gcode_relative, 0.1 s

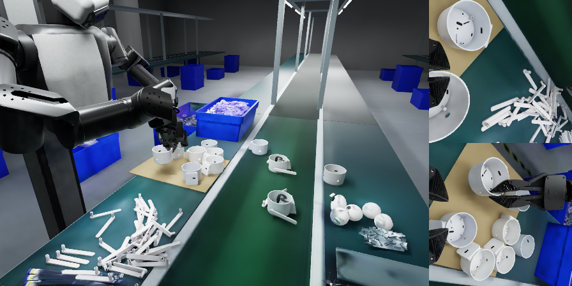R 331 100 218, -22 72 -66, 94 33 4, 33. L 234 239 125, 31 -67 -67, -84 -52 13, 7. Camera 730 -727 607, -27 88 -39, 96 29 -1

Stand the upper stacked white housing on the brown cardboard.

T1 G91 G1 X0.0 Y0.0 Z0.0 A0.0 B0.0 C0.0 S34.1
T2 G91 G1 X0.5 Y-0.2 Z-6.2 A0.0 B0.0 C0.0 S0.0
